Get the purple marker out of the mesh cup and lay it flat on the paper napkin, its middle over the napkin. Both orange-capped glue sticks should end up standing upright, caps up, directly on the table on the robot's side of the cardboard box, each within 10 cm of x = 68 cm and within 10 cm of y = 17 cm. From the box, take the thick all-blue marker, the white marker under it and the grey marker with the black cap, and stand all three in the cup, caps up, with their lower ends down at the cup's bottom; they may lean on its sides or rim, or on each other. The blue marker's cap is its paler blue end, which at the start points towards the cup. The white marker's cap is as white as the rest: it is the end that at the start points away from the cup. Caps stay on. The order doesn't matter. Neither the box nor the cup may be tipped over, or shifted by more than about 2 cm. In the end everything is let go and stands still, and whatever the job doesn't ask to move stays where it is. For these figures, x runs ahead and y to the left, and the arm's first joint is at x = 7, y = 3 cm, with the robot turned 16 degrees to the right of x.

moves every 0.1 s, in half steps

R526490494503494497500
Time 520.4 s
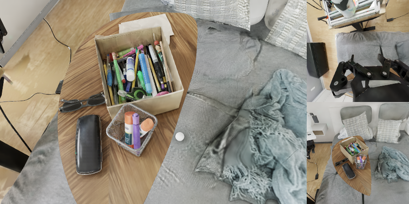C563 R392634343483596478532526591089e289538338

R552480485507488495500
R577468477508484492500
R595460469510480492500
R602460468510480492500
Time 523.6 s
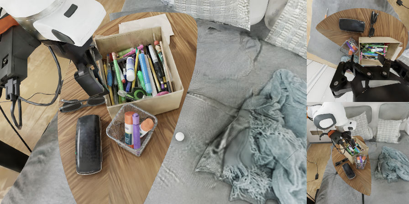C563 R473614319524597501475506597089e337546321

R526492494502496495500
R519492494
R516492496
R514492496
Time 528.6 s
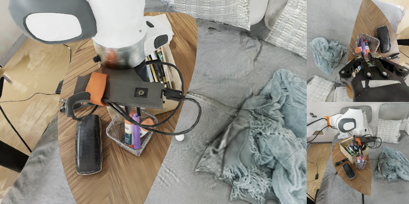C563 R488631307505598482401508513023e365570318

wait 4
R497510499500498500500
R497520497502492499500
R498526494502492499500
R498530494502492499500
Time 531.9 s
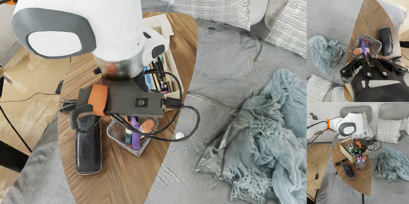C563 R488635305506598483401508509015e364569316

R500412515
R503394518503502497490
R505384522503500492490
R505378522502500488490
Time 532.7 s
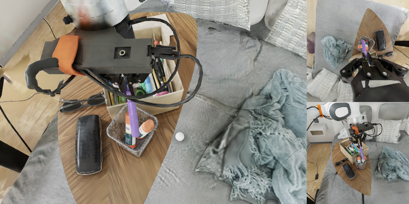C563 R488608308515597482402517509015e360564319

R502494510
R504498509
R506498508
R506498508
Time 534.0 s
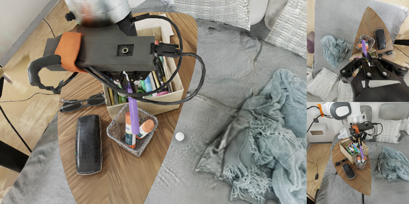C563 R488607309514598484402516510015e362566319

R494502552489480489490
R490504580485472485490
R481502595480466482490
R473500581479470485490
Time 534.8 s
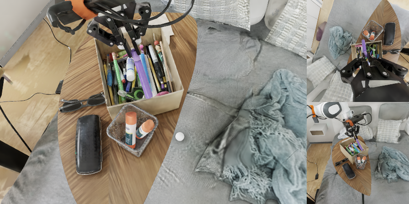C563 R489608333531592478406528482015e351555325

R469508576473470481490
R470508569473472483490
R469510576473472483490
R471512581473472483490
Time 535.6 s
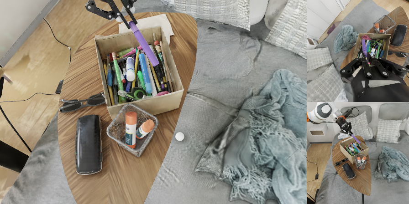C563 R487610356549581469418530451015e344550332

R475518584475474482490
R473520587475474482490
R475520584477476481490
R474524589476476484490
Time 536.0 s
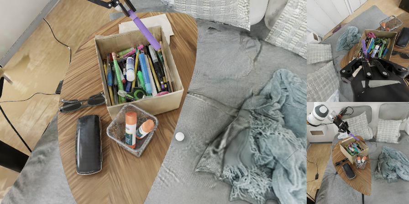C563 R486613367557575465426528440015e343550336

R475528591476474484490
R479530589476476484490
R482536592476476484490
R484540596474476485490
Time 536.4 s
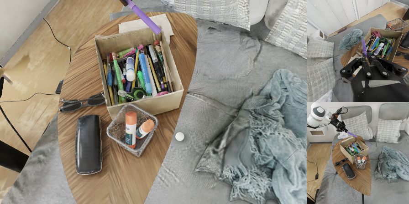C563 R484616381566565463436524427015e344551340

R484540591475478487490
R482546588473480487490
R483550585473480487490
R486550582472482486490
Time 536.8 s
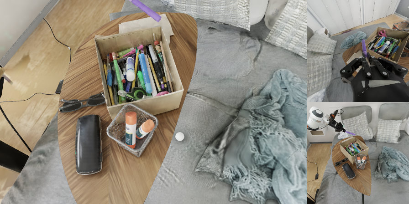C563 R483621393572558462444517419015e346553345

R490564574475482487490
R492576564476484488490
R493584557478484488490
R497592540481488491490
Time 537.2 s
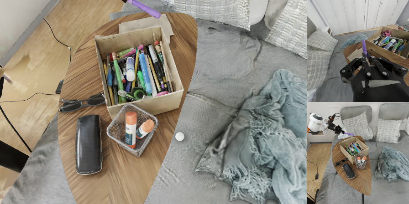C563 R481632402578548460451506413015e350558351

R497598529485490491490
R498596520488490492490
R498570516493492494490
R496560512495492493490
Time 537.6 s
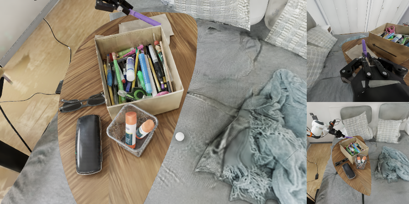C563 R482646403580544459454501411015e354564355

R495550513498494494490
R495548513498494494490
R492542516498494494490
R492538516500494496490
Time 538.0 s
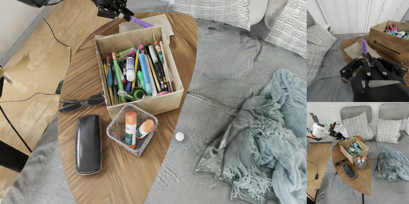C563 R482652403581542458455499411015e356566356

R492532516500494496490
R494528516503494497490
R494526516503494497490
R494522516503494497490
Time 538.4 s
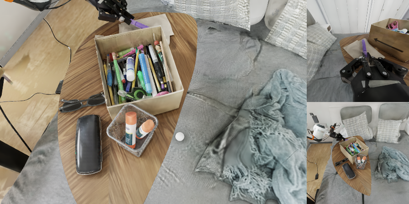C563 R482655403581541458455498411015e357568357

R492524516503494497490
R492526516503494497490
R492524516503496497490
R492518516503496497490
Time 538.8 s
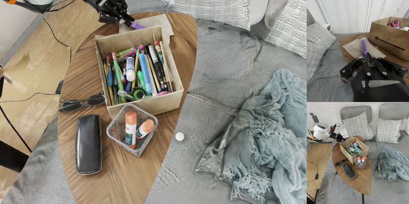C563 R482658403581541458455498411015e358569358

R492512516503496497490
R492508516503494497517
R492508516503494497517
R492508516503494497516
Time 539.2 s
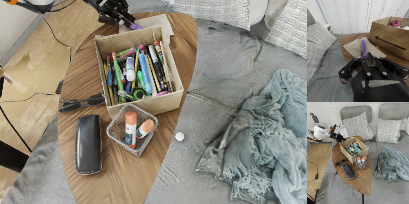C563 R482658403581541458455498411025e358569358

R490510513504496498507
R490508508
R491506504
R494502500
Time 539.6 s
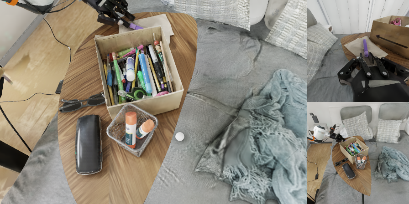C563 R481659405582540460456500410032e358570358

R496502500
hold
hold
hold
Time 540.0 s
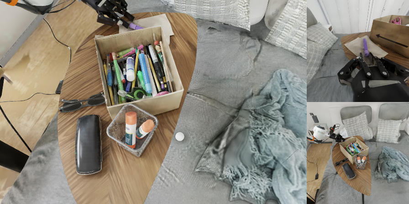C563 R481660405582540460456500410032e358570358

R499496498
R499496498
R499496498
R497496499
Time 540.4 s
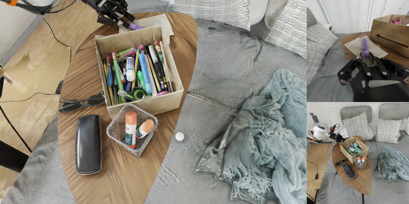C563 R481659405582541460456500410032e358569358

hold
hold
hold
hold
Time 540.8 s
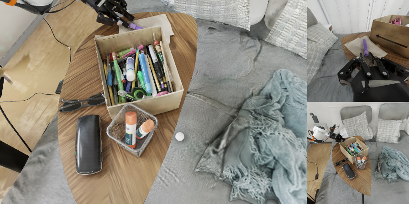C563 R481659405582541460457500410032e358569358

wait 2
R494472502
R489444505
R489418494511504500500
R487402479522508500500
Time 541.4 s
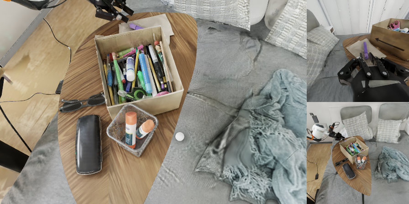C563 R481654406583540461457502410032e356567357

R489404457533512501500
R491410443542516502500
R492418434548520501500
R492424434552522500500
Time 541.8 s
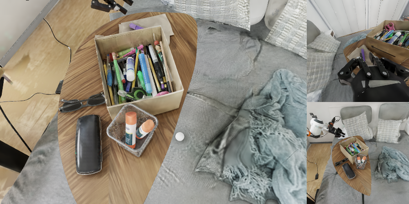C563 R482637399581547465451521415032e350557349

R491430437552524500500
R490436439552526500500
R491446437553526502500
R493452436553526502500
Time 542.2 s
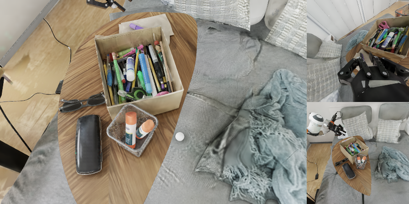C563 R482626389577555469442541429032e344551342

R494460433553528502500
R495466431551530503500
R497474430551530503500
R497480430550530505500
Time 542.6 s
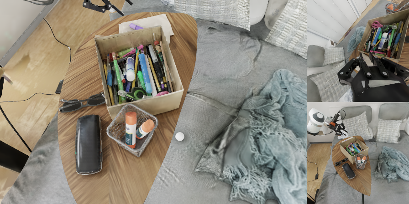C563 R483621379574562473435554447032e339547337

R498484427550530505500
R500488426550532505500
R499492425550532505500
R501496424548534506500
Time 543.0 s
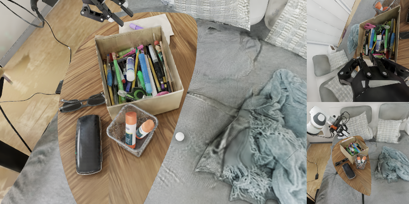C563 R483618366568570479427563475032e336545332

R501500424548534506500
R503502423546534507500
R503504425546534507500
R503504425544534507500
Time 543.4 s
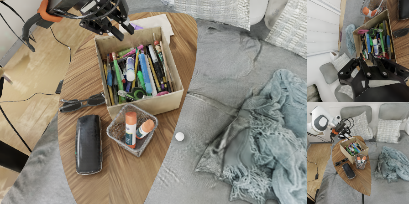C563 R484618354564575483424564499032e335545329

R505506424545534509500
R506506426543532510500
R506506426541532511500
R509506427541532511500
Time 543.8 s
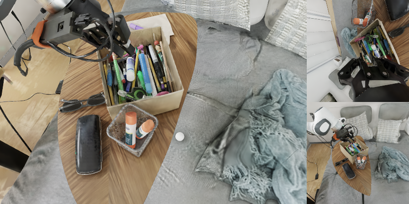C563 R484620339557581490424557531032e334544325

R511506428540532512500
R514506429540532513500
R516508428539532516500
R519512431540532518500
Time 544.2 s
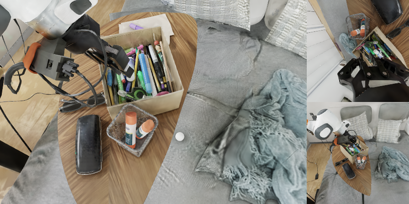C563 R484620327554584494430548553032e334544322

R523516432540532518500
R526518433541534520500
R528520432541534520500
R528520432541536520500
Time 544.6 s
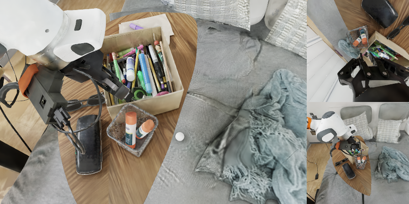C563 R484622313546589501440531574032e337547317

R529522436540538522500
R530526438540538522500
R534532451540538522500
R535538464540538522500
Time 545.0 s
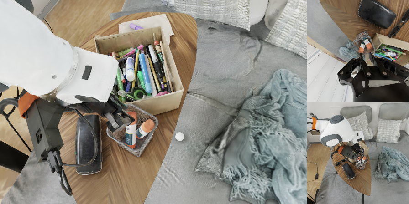C563 R485624302540591506453515587032e341550312

R532532484531526517500
R533534501527524517500
R530534514524520516500
R527534519523520514500
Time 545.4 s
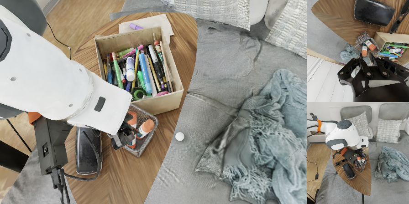C563 R488629298535593512467501594032e347555308

R526532520521516513500
R522524517515510511500
R520520518514508512500
R520520518514508512500
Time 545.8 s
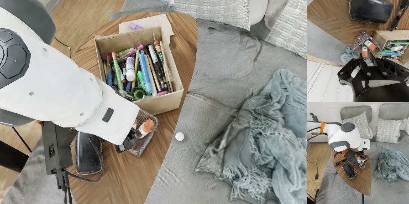C563 R489633299533593514473495596032e350557307

R519520520514510512500
R519524520515510511500
R518524518513508510500
R516518517510506509500
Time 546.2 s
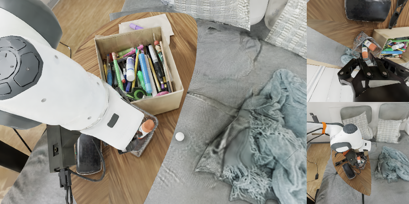C563 R490635299531594516479491597032e352559307

R513512516509502507500
R513508516507500506500
R511506517507500506500
R511506515507500506500
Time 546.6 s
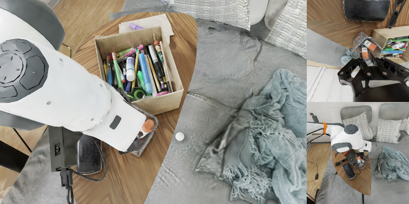C563 R490636300530594517480489597032e353560307

R512504512506500504500
R511500506
R509496501
R506494498
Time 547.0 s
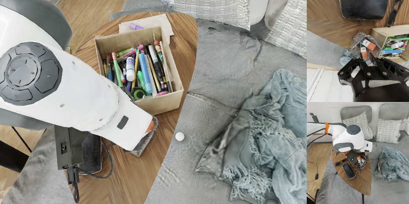C563 R491637302529594519480486597032e355561307

R501496497
hold
hold
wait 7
R499510503502506499500
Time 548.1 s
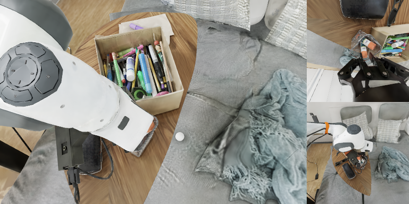C563 R492636301529594519480486597032e355562307

R500520506503512497500
R502518504501512497500
R503520503500510496500
R505518502500508496500
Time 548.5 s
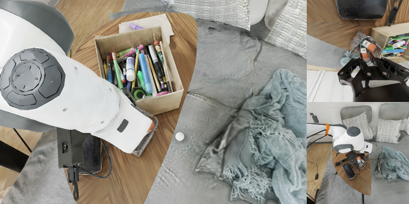C563 R492639302529594520484484597032e355562307

R507512501500508494500
R510512502498506496500
R510512502498504496500
R512510502
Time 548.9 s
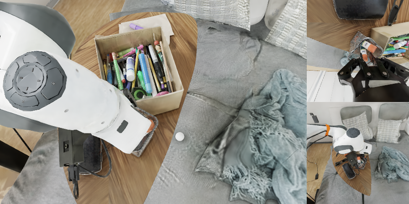C563 R492641303529594520485484598032e355562307

R513514501498504494500
R515518500498504494500
R514516498498504494500
R513512499
